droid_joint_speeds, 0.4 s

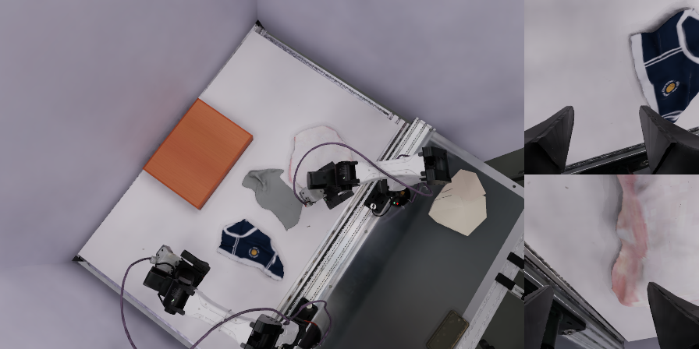R joints 37 80 55 -63 -1 -29, 169 -190 81, 2 5 -100, 92 -39 0, 84. L joints 10 112 105 -73 17 11, 381 325 146, 21 -27 -94, -7 -96 26, 59. Camera 263 128 1394, 10 -15 -98, -82 -57 0

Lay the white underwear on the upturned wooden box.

[0.01, 0.00, 0.01, 0.00, 0.00, 0.00, 0.00, 0.00, 0.00, 0.00, 0.00, 0.00, 0.00, 0.30]
